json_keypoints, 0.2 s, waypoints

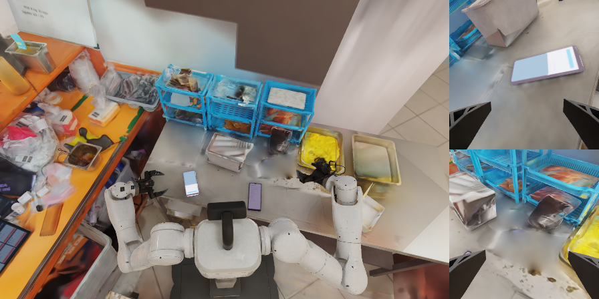R 362 -410 260, 75 32 -58, 39 -92 0, 89. L 403 322 86, 43 -71 -55, -89 -25 -38, 90. Camera -191 24 1314, 54 -3 -84, -4 -100 1
{"right": {"points": [272.4, -448.6, 330.1, 340.6, -360.2, 260.0, 383.4, -460.7, 260.0]}, "left": {"points": [351.1, 408.1, 152.6, 353.8, 309.0, 65.6, 451.8, 336.0, 107.2]}}

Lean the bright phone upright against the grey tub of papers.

{"left": {"points": [379.3, 387.1, 157.4, 363.3, 303.0, 57.0, 463.4, 302.0, 101.9]}}
